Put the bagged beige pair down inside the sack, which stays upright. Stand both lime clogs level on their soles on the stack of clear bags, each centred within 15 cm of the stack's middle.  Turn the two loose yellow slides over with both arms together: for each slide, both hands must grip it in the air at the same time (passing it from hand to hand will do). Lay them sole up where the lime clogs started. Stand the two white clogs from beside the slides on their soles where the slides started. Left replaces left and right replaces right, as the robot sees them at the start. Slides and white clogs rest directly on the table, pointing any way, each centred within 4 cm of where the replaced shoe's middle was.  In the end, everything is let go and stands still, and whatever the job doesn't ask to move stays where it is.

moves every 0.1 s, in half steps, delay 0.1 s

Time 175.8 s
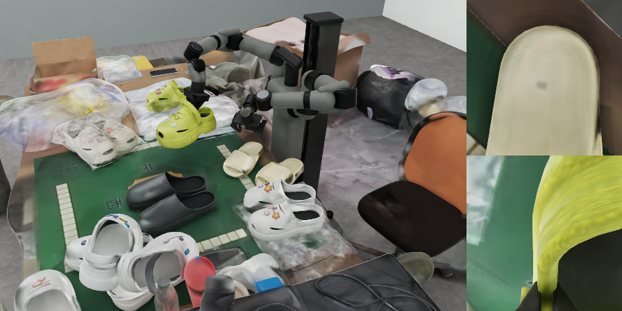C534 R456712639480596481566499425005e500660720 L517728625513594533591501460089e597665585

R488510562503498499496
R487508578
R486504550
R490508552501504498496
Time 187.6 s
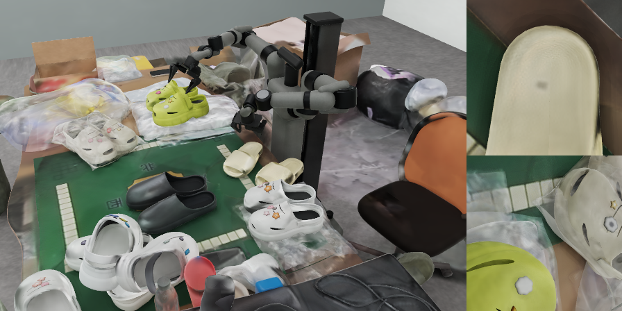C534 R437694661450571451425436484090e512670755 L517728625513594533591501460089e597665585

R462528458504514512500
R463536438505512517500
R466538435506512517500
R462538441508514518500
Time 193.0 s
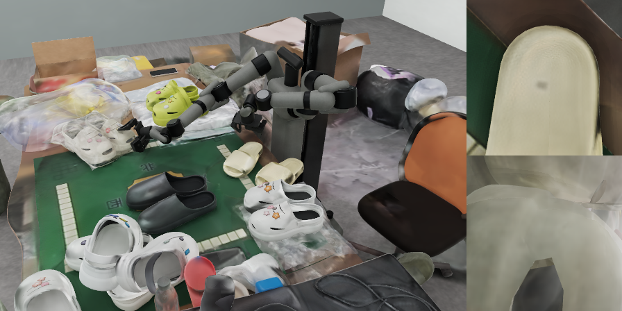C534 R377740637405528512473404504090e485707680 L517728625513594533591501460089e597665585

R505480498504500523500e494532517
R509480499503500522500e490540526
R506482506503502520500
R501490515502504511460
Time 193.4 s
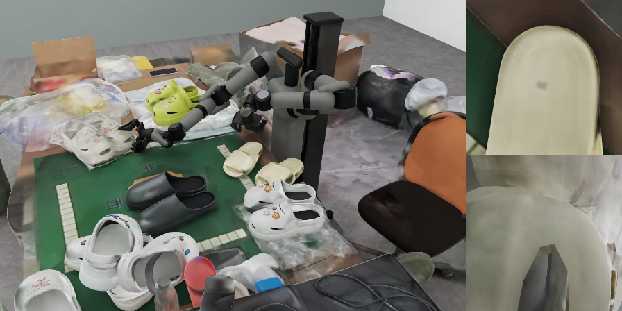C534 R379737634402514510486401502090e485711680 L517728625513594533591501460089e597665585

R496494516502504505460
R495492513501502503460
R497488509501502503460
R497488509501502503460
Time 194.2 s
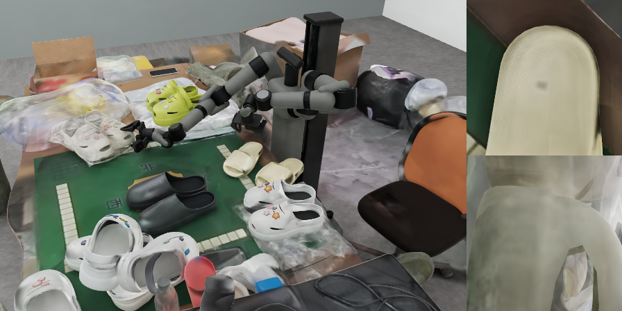C534 R379735637402514513486401501069e484711683 L517728625513594533591501460089e597665585

R506386500499500508490e488470534
R505402504501500509490
R504424508502500507490
R502460505
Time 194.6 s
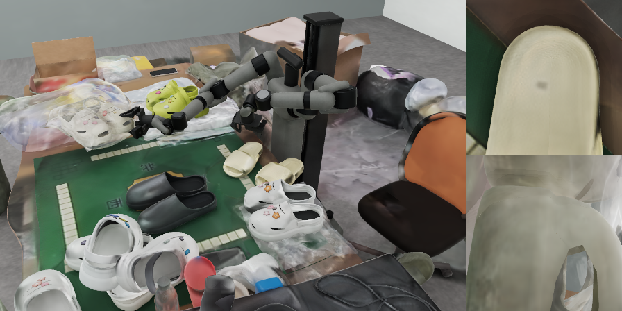C534 R380717637401510512490401501069e482706688 L517728625513594533591501460089e597665585

R501484503
R500494500
R500494500
R501494498
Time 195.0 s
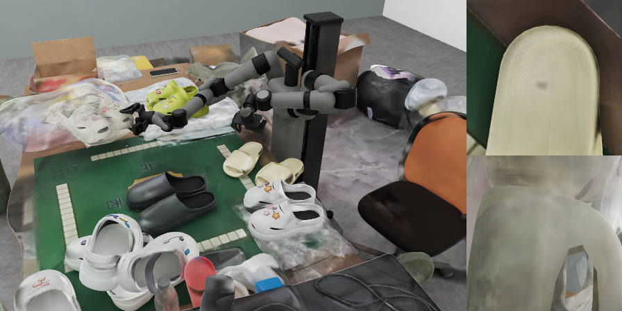C534 R380716637401510512490401501069e482704691 L517728625513594533591501460089e597665585

R501494498
R501494498
R500494500
R510476521501494496490
R518458543501488492490
R523430577502482490490
R523416600502482488490
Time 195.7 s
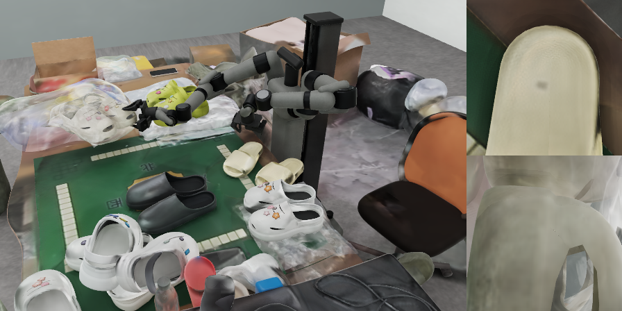C534 R385710641401516502484401499069e482698704 L517728625513594533591501460089e597665585

R523414606502480488490
R524412598502478488490
R531418590503476486490
R530418592501476485490
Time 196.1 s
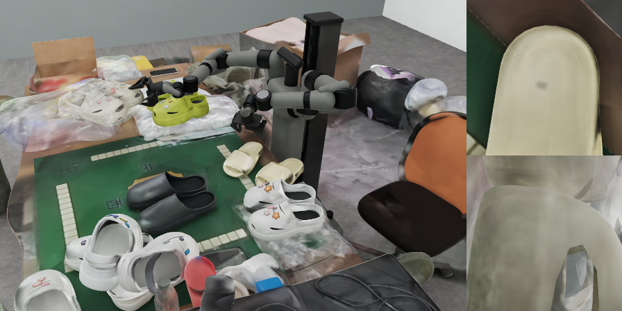C534 R392695659405527487473404494068e489683730 L517728625513594533591501460089e597665585

R532416594501478485490
R533414597500482487490
R532430586500488487490
R529444572500492489490
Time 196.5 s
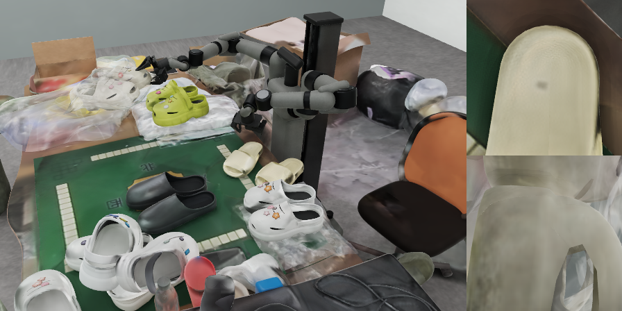C534 R398681676411538474464407489068e503673747 L517728625513594533591501460089e597665585

R529458560500492487490
R521470535498494493490
R524470540498498493490
R530470547500498489490
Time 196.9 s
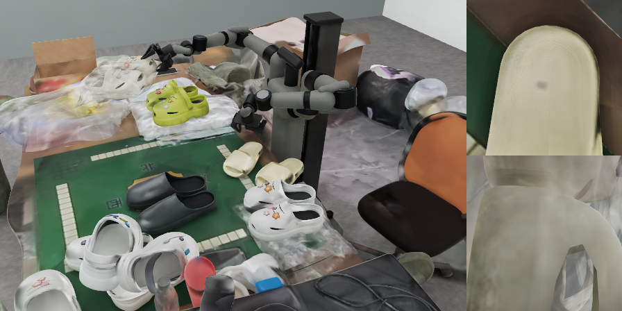C534 R402676686415544472458410487068e513668754 L517728625513594533591501460089e597665585

R536464560500500487490
R522464546
R524472545500502494490
R534482548500502487490
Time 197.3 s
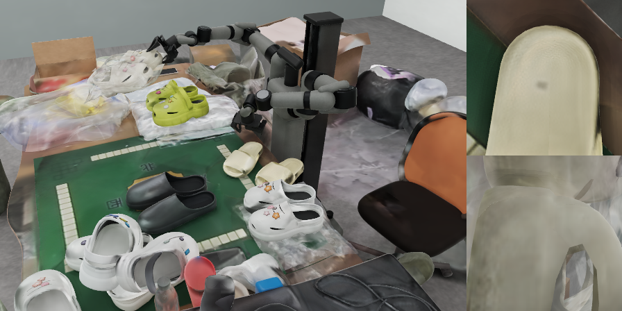C534 R408672696418550474451414487068e521666758 L517728625513594533591501460089e597665585

R540478559501506485490
R526476546500506494490
R527478544500504494490
R534484548500504487490
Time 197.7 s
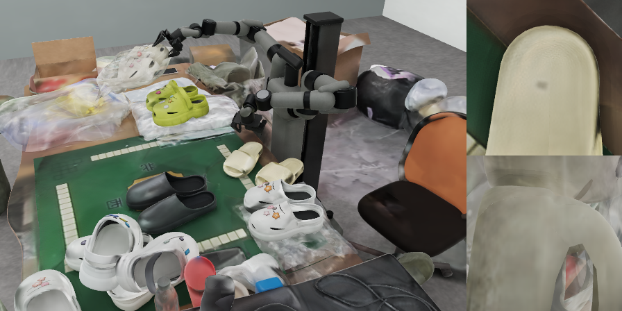C534 R413670705421557478444418488068e529664760 L517728625513594533591501460089e597665585

R541478562501506485490
R527478542500504494490
R527478542500504494490
R533482550500506487490
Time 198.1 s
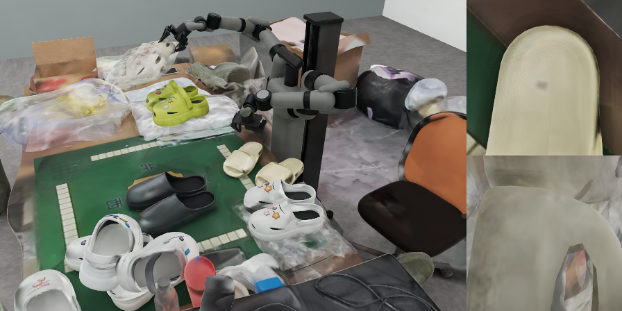C534 R420668714425563482438423489068e535664762 L517728625513594533591501460089e597665585

R540478566499508485490
R525476547498506493490
R524480545500504494490
R533484550502504488490
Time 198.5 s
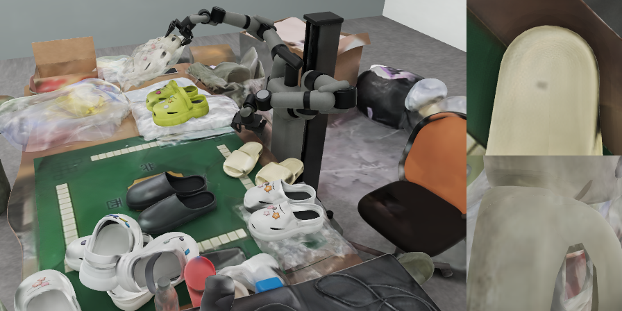C534 R426666724430570486431429492068e541663763 L517728625513594533591501460089e597665585

R539480561501506485490
R526476550498506493490
R526480546500506494490
R535488551502506488490
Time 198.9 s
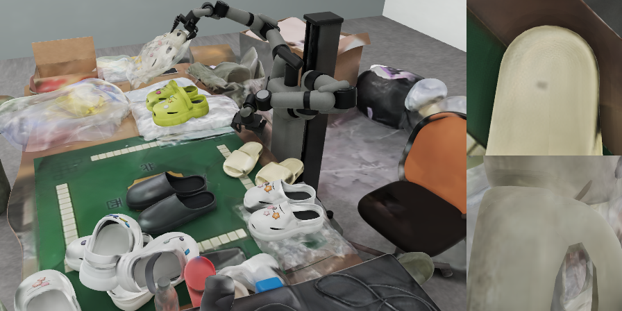C534 R432663734435575489425434495068e545663764 L517728625513594533591501460089e597665585

R541482564501508485490
R526480552500508494490
R528486546500508494490
R537492550500508487490
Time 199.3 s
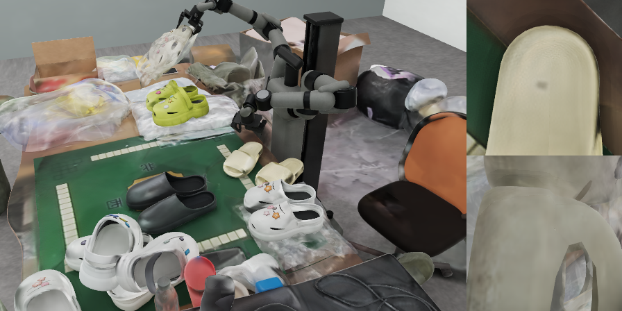C534 R438661744441580493420441499068e548664764 L517728625513594533591501460089e597665585

R544490561499510485490
R529486549498508493490
R530492545498508493490
R540496549498510487490
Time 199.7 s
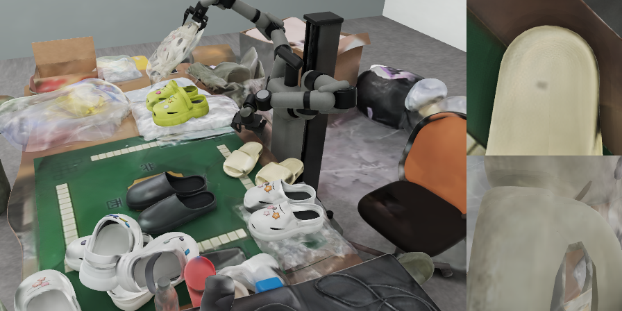C534 R445661754447585496415448505068e552664765 L517728625513594533591501460089e597665585

R548496560497514486490
R534492546498510493490e522490497
R534496542497510490490e524486494
R540516549495512483490
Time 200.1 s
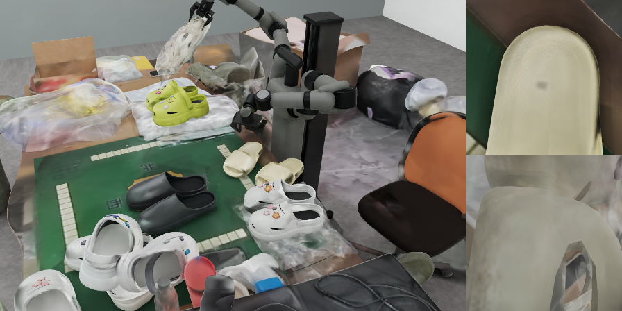C534 R453656764450587499414451514068e555663764 L517728625513594533591501460089e597665585

R547530558493516478490
R532516535495510485490
R536502536497512490490
R544514544495514485490
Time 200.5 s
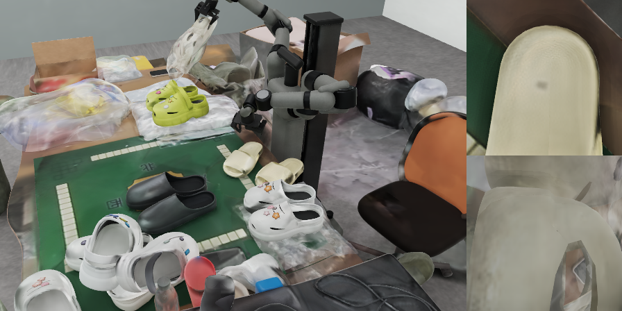C534 R460660772460592500411461523068e560659761 L517728625513594533591501460089e597665585

R554520556492518482490
R535514538494512487490
R538508537495514490490
R543510539493516489490e513466458
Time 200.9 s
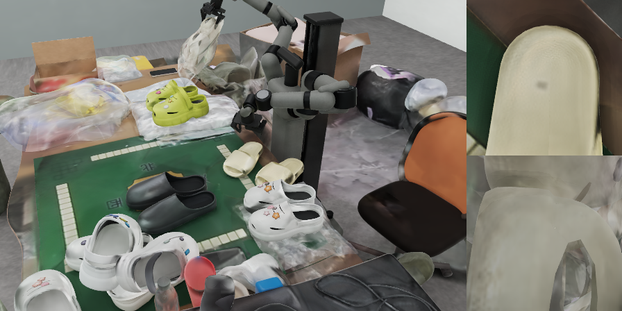C534 R468664781469595499411471534068e564654756 L517728625513594533591501460089e597665585

R556512552490520486490
R536506536495514490490
R535510534495514490490
R540514536492514487490e483464453
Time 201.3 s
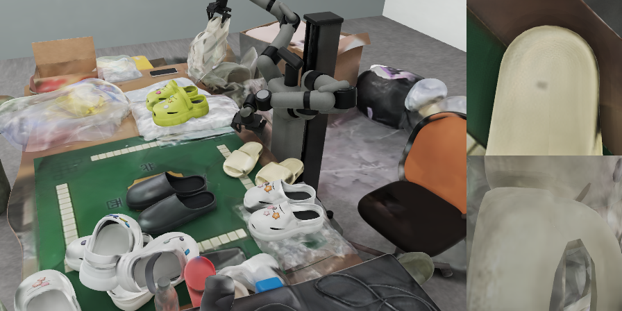C534 R476666789474597498413478545068e565649748 L517728625513594533591501460089e597665585

R556516552491520484490e471456440
R537508533496514488490
R527520525495508492490
R528534527492508493490
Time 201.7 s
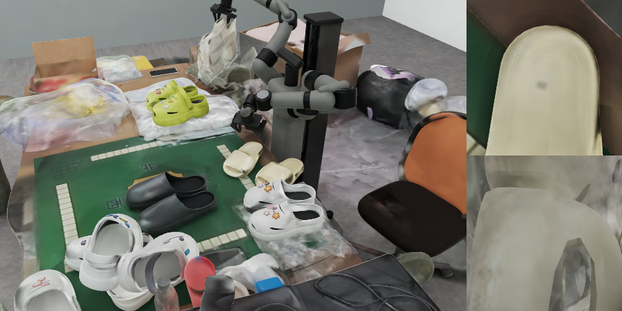C534 R484669797481598496417486554068e563645743 L517728625513594533591501460089e597665585

R536544536490510492490
R522550527492504493490
R512556519492500497490
R508560518492500497490
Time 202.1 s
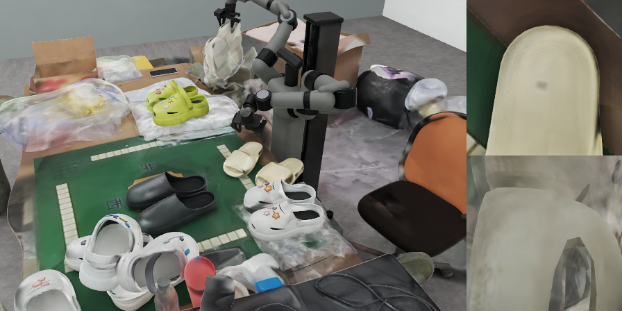C534 R491680803485598491421494560068e563646744 L517728625513594533591501460089e597665585

R505560515492496499490
R503562516494496500490e487506508
R506556517494498500490e483504506
R507554522489500500490
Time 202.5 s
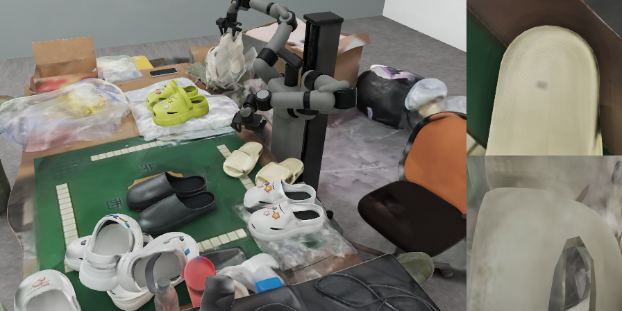C534 R493694807487598486420498560068e562649748 L517728625513594533591501460089e597665585

R503554527484498503490
R501552528483498505490
R497556520482496504490
R496556522480496503490
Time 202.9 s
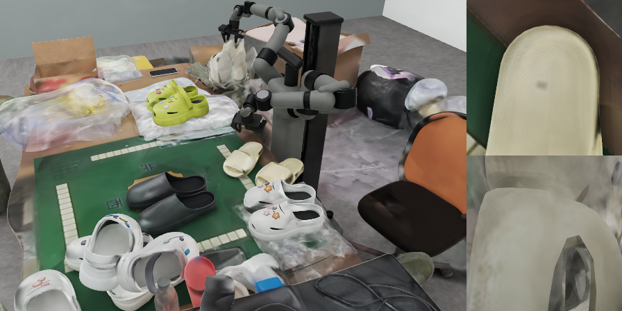C534 R495706814485596477421502561068e558653752 L517728625513594533591501460089e597665585

R499536515487496502490e467518522
R497538509487494502490
R498546516483496505490
R508568520481498499490
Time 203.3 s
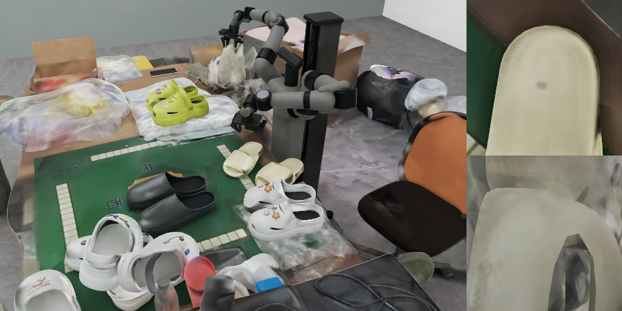C534 R496715819483593468420506560068e552658758 L517728625513594533591501460089e597665585

R497568509481494499490
R487566500483494500490
R489568496485496499490
R488568491491496497490
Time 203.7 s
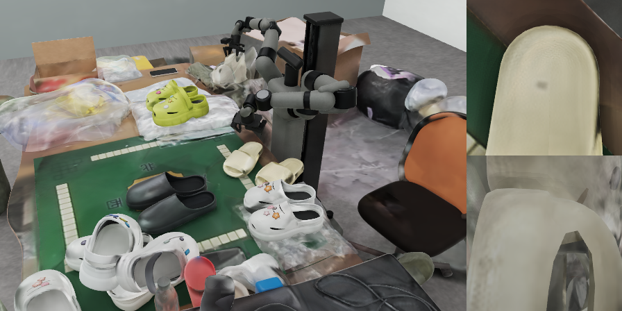C534 R497730820486589457420515558068e544666763 L517728625513594533591501460089e597665585

R487564489495498496490
R485568484500496494490
R479572482503496492490
R477580475507492488490
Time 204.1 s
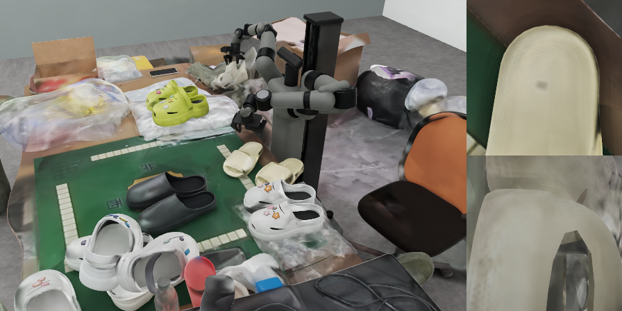C534 R498742821491591460421518559068e540669764 L517728625513594533591501460089e597665585

R476584468508488484490
R477564468504490489490
R483562470502488488490
R492570474504484482490
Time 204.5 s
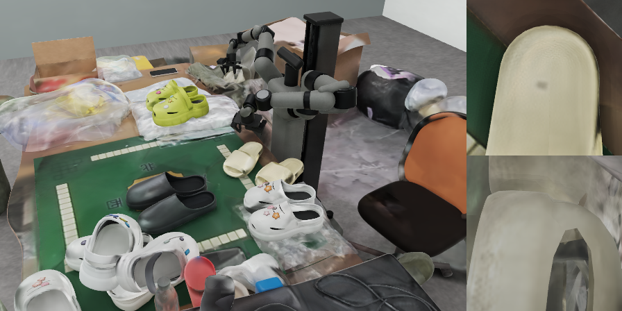C534 R494755818499594467421519558068e537671765 L517728625513594533591501460089e597665585

R493574472505484481490
R499578474501482481490
R500576483498480487490
R499572485496478488490
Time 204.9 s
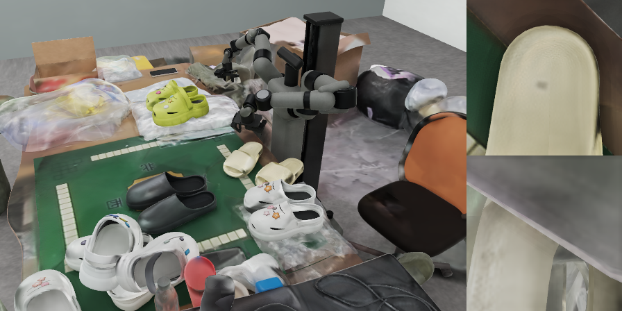C534 R492769815511595471416525549068e530676765 L517728625513594533591501460089e597665585

R501574485495476492490
R505576485491474497490
R505572485491478497490
R505574485494480500490
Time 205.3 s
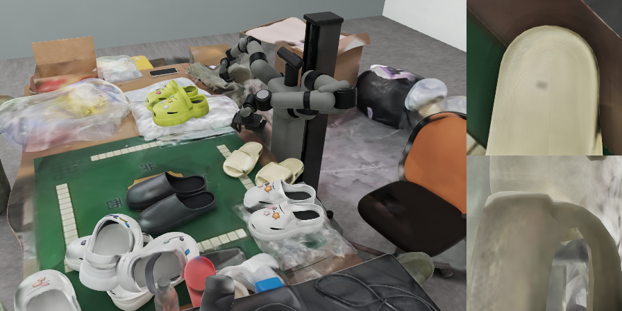C534 R492783813520593470411530533068e520687766 L517728625513594533591501460089e597665585

R502576484495480502490
R498568487494480504490
R502568488499476504490
R506572489502472505490
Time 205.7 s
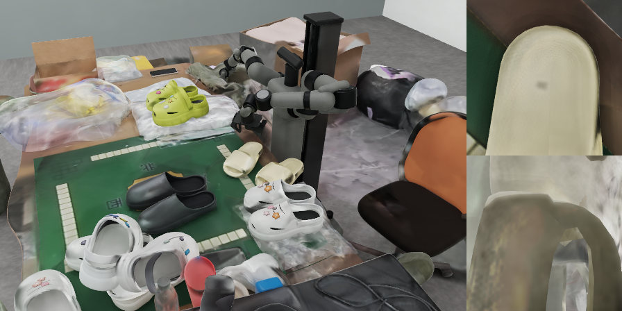C534 R489797810519594471405525519068e514699765 L517728625513594533591501460089e597665585

R506560489501476503490
R500552489499480502490
R501546492501482503490
R505542493501484503490e492532497
